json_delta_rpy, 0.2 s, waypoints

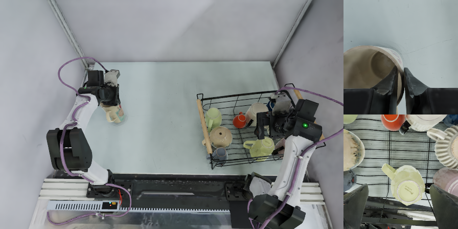R 203 -351 208, 60 13 -79, 18 -98 -3, 85. L 385 294 138, 59 -20 -78, -22 -97 9, 7. Camera -174 -3 966, 51 4 -86, 2 -100 -3

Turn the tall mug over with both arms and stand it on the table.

{"right": {"position": {"x": -17.7, "y": -14.4, "z": -22.0}, "rotation": {"roll": -0.8, "pitch": 5.6, "yaw": -2.6}}, "left": {"position": {"x": 25.6, "y": 16.6, "z": 20.0}, "rotation": {"roll": 2.9, "pitch": -8.8, "yaw": -1.1}, "grip": 0.00}}
